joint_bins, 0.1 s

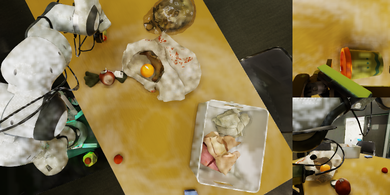R joints 18 20 34 -116 -14 131 84, 368 466 30, -3 1 -100, 40 92 0, 87. Camera 444 -5 886, 3 6 -100, 94 -35 1

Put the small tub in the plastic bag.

128 128 128 128 128 127 128 243
